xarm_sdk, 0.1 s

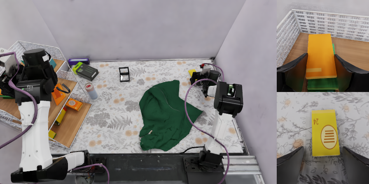R 568 -384 19, 90 17 -39, 19 -98 0, 72. L 203 489 461, 6 99 -8, 100 -7 -3, 53. Camera -121 7 903, 55 2 -84, 0 -100 -3
right.set_servo_cartesian([567.7, -383.9, 18.5, -179.9, -66.9, 10.7])
right.set_gripper_position(664)
left.set_servo_cartesian([203.4, 489.4, 460.7, -157.2, -85.1, 63.6])
left.set_gripper_position(492)

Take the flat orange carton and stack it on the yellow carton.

right.set_servo_cartesian([542.6, -370.1, 65.8, -178.7, -66.7, 14.3])
right.set_gripper_position(846)
left.set_servo_cartesian([207.2, 469.8, 481.8, -169.8, -85.7, 68.8])
left.set_gripper_position(117)
